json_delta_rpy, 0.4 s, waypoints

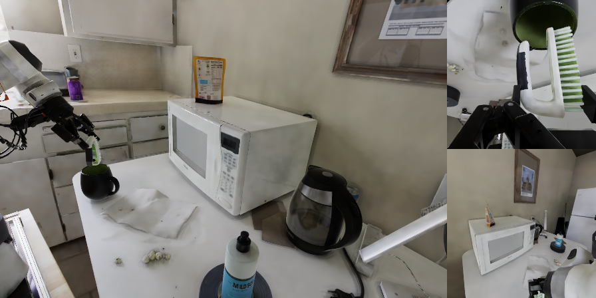R 299 247 207, 41 -48 -78, 74 67 -3, 66. Camera 65 -519 502, 71 59 -38, 66 -75 8

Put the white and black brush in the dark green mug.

{"arm": {"position": {"x": 5.0, "y": 2.7, "z": -28.0}, "rotation": {"roll": -1.3, "pitch": -1.9, "yaw": 0.1}, "grip": 0.30}}
